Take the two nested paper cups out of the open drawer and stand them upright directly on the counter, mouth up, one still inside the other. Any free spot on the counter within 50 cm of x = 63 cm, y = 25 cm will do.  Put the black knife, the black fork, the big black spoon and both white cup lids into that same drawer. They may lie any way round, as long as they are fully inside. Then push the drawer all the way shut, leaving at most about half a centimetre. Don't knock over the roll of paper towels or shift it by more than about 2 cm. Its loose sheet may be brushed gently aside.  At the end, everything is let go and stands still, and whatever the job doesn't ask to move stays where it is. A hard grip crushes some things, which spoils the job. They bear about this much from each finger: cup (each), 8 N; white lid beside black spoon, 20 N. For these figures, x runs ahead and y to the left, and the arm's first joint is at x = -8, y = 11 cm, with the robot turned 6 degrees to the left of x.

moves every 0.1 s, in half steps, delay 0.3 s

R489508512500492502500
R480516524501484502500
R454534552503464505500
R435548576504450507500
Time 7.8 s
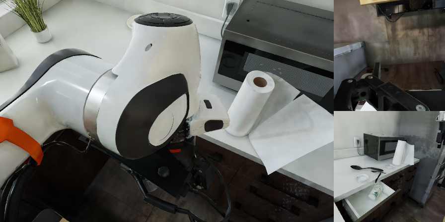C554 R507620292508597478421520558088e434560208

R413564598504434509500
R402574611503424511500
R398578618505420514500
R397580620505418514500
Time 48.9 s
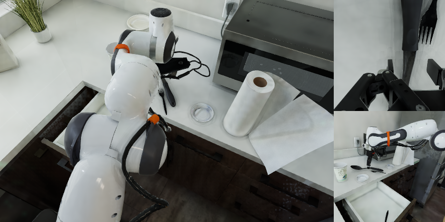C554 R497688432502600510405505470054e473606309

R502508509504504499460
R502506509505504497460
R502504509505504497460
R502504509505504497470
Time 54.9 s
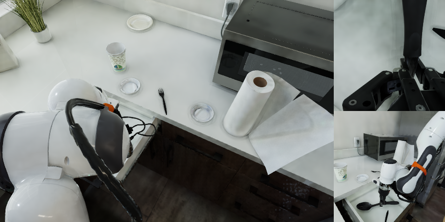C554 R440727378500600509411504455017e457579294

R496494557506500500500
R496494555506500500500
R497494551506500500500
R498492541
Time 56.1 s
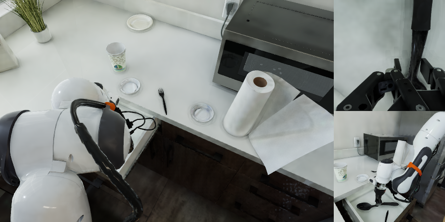C554 R439727387500599513411506456035e457583297

R501496494
R501496496
R501496496
R501496496
R501496496
R501468496
R501440496
R499400496498502500500
R498372493
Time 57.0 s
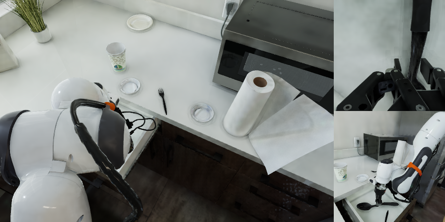C554 R439727386500599512411506456035e457582296

R499348489495508503500
R503336486495510505500
R527350492494510507509
R547368502492508506509
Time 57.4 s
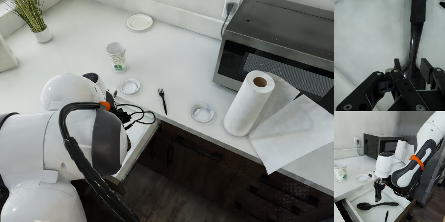C554 R440714388502599512410507457035e456576291

R590402519492508506505
R621430537492508506500
R643454553492508508500
R654470562492506508500
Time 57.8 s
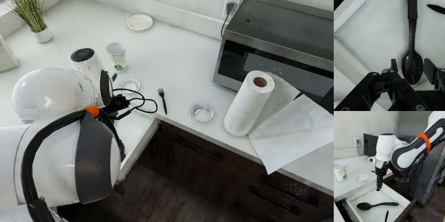C554 R445691387504600509407506464044e457567280

R655478570493506511500
R654486576493506511500
R643496578493506511500
R633502579493506511500
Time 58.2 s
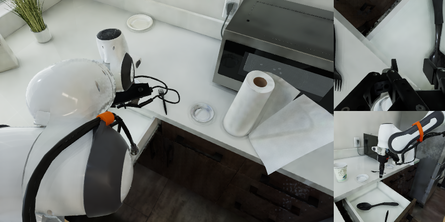C554 R468680391505600504405506471044e462567279

R598528570496502509500
R567552560498500510500
R531580547499496510500
R510598535500496508500
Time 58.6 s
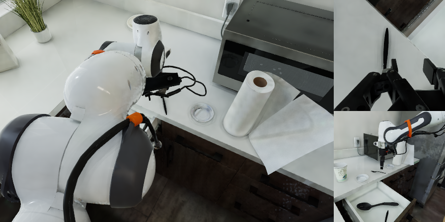C554 R491677398504600500403504477044e469573285

R500586531502494509500
R500570531505494505500
R502546532507494506500
R503532530507494504500
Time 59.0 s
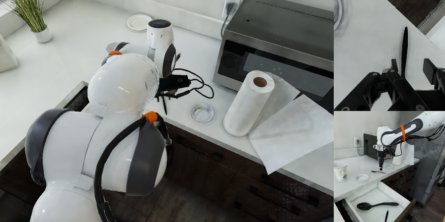C554 R497686401502600497402502478044e473580291

R503524528507494504500
R503520528507494504500
R503518528507494504500
R504518526507494504500
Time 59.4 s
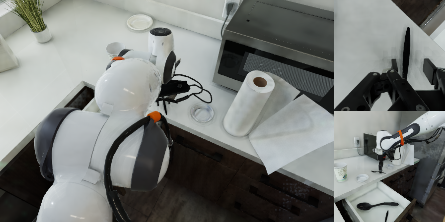C554 R497692401501600497402501478044e474582294

R504516526507494504500
R504516526507494504500
R503514521505496503500
R502510515
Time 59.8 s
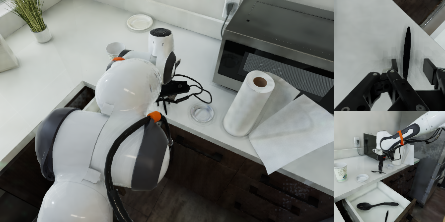C554 R497693402501600497403501478044e474583294

R502506509
R501500504
hold
hold
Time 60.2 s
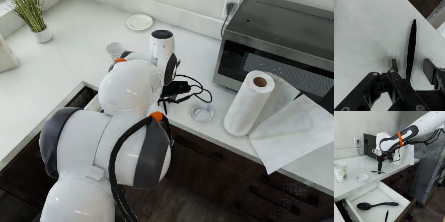C554 R498695404501600500403500476044e475584295

hold
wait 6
R499500498500500500460
R499502498500500500460
R499502498500500500460
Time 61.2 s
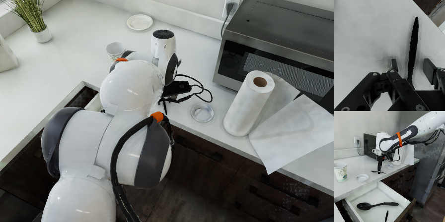C554 R498695405500600500403500476044e475585296

R499504496498500500471
R499506496498500500481
R499506496498500500491
R499506496498500500493
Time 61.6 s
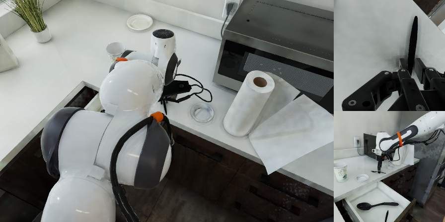C554 R498695405500600500403500476014e475585295

R499506496498500500493
R499506496498500500493
R499506496
R499506496
R499506496
R499506496
R499506496
R499506496
R499506496
R499506496
R499506496
R499506496
R501478496
R501452496
R492422492
R485394492
R458396485502496499493
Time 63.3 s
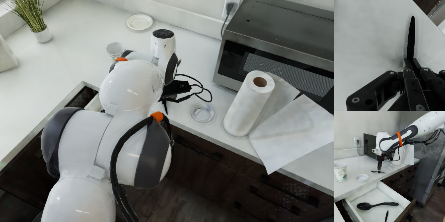C554 R497695405500600500403500476007e475584295

R435408473504492499493
R395440451504488499493
R367464429502486499493
R349478418504486499493
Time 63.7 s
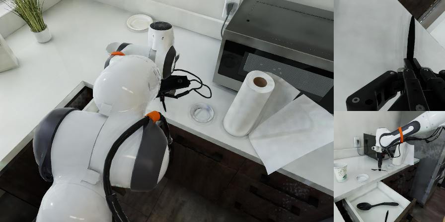C554 R494687404499600498403499474007e473581293

R344482415507486498493
R363494420507488498493
R384506427509488498493
R423536445509494496493
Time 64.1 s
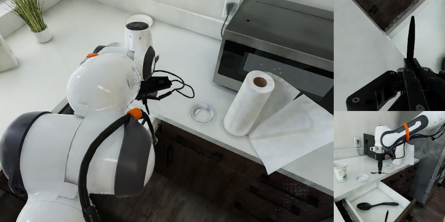C554 R474685396499600496406497465007e467574287

R452564463509498496493
R480590481509502496493
R497606497509504498493
R504616509509504498493
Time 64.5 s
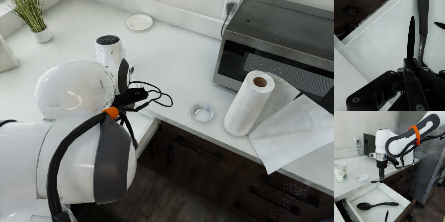C554 R455691385499600496409497459007e462570283

R506622518508504500493
R505616522508504500493
R504606524509504498493
R503576528509504498493
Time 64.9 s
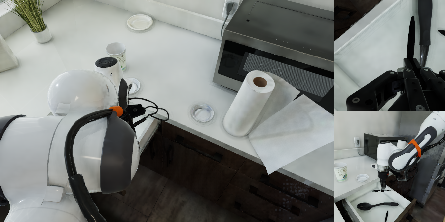C554 R453709381499600496409498458007e462574288

R504548532509504498493
R505520538509504498493
R506504541509504496493
R507492539509504496520
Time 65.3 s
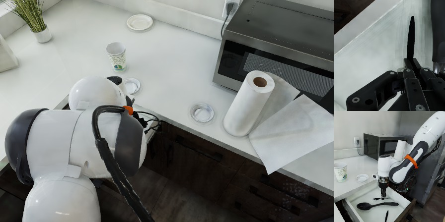C554 R453727379499600496409497458007e464582296

R505488536509504496520
R506486534509502498518
R506486534509502498508
R506484534509502498500
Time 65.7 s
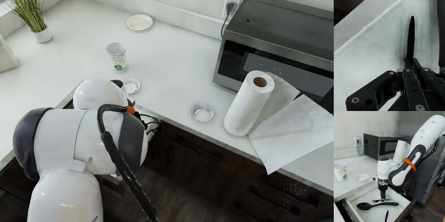C554 R453731380499600495409497458013e464585298

R506484533509502498500
R505486528509504498500
R504492517505502497500
R500496506
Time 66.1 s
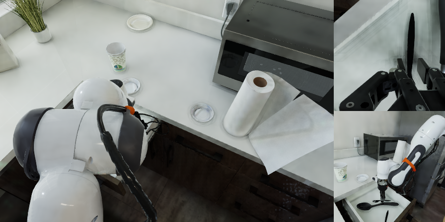C554 R453730381499600497409498458026e464585298

hold
hold
hold
hold
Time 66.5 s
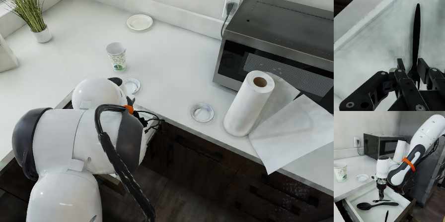C554 R454729384500600500409500459026e463585298

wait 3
R500472498
R500444498
R500406498500502498500
R500374492501504496500
R498342485501510488500
R496322476501516482500
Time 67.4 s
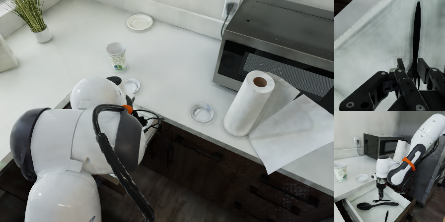C554 R454727385501600501409501459026e463583297

R488326489502518478500
R485336502503518474500
R479366542501518471500
R473392582502520469500
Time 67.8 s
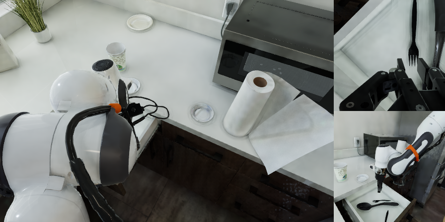C554 R454706389507600504407508464026e460575289

R465420621503522472500
R460444649503522472500
R460464659501520473500
R461476661500520475500
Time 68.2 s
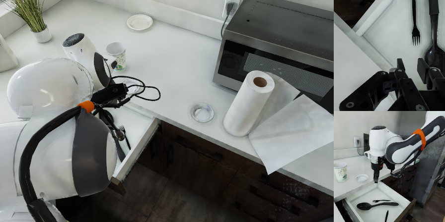C554 R450683396522597507406523473026e454571284

R469486637499516481500
R475482622503514486500
R487472592504510493500
R496476555501506496500
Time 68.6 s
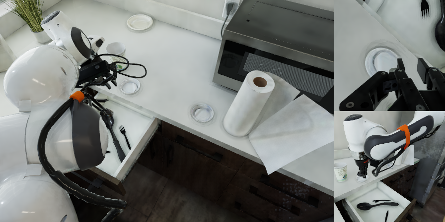C554 R444676414536593506409536482026e447582296

R504490526
R505500512
R505502503
R504502499494500500500
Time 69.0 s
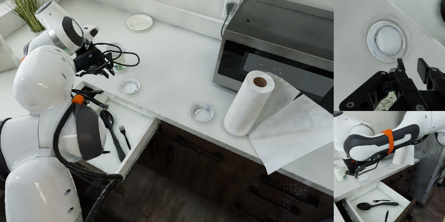C554 R441674426540591508410541487026e442596305

hold
hold
hold
hold
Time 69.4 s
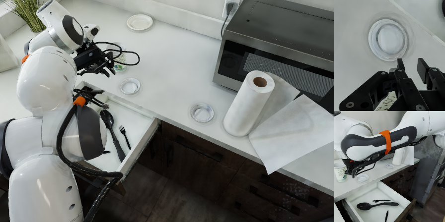C554 R442674427541591506410542488026e441599307

R497500497
R497502497
R497502495
R499502498
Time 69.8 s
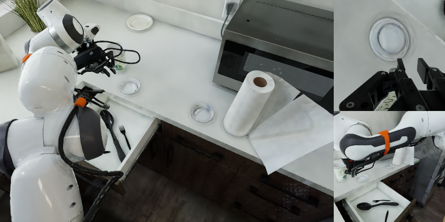C554 R442673428541591506410542487026e441600307

hold
hold
hold
R509518490
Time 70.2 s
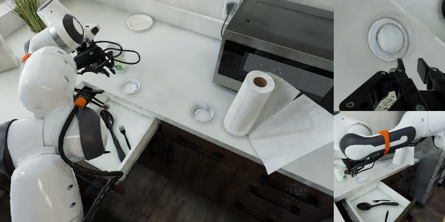C554 R441674428540591506410541486026e441600307

R515536483
R523560475
R530572472
R535572476
R536564480
R530546487506502500500
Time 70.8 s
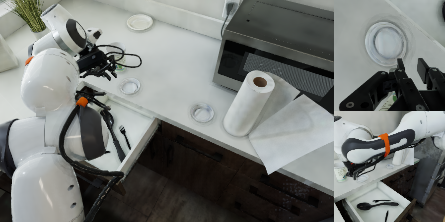C554 R443680426540592504410540485026e442600307

R523532491507502498500
R516520494507502498500
R512512495507502498500
R509508498507502498500
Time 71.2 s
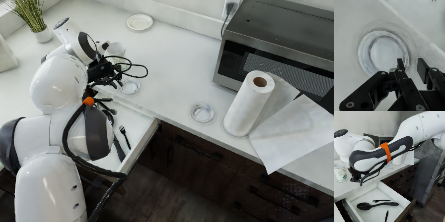C554 R447690424539592503409539484026e444600308

R509506498507502498500
R508504500507502496500
R508504500507502496500
R508504500507502496500
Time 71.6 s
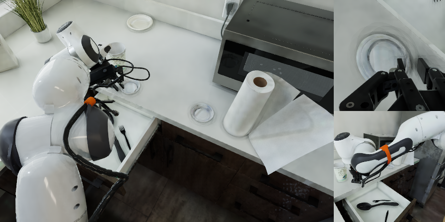C554 R448693424539592503409539484026e445600308

R506504500507502498500
R506504500507502498500
R505504495505502497500
R506504493
R504504493
R504504493
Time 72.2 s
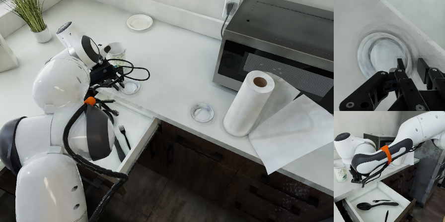C554 R449693425540592505409540486026e445600307

R504504493
R503504495
R501504496
R500504498
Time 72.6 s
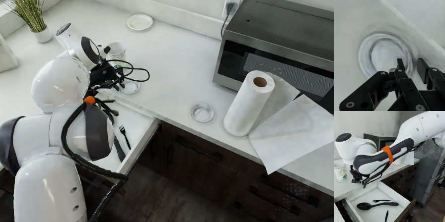C554 R449693424540591506410541487026e445598307

hold
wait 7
R500502498500500500480
R500502498500500500479
R500504500500500500484
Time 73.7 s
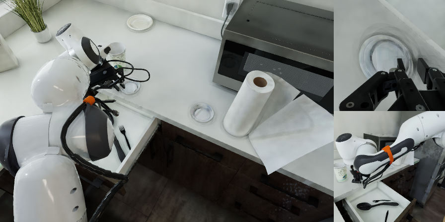C554 R449693424540591506410541487026e445598307

R500500502500500500494
R499498506
R499498506
R499498506
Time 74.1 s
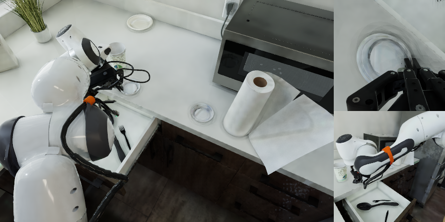C554 R450694423541591505410541486006e445598307

R499498506
R499468506
R499438506
R499412506
R496388507
R492402506
R486428505
